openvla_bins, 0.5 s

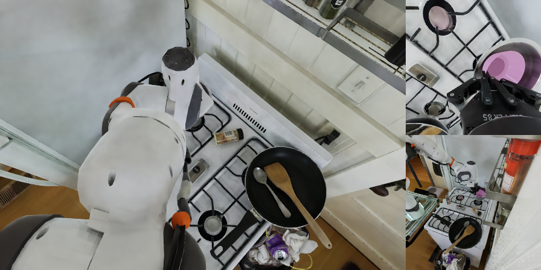R -56 -75 864, -1 27 96, -3 -96 27, 3. Camera 879, 1 -37 -93

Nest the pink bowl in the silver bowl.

128 129 130 128 128 128 0
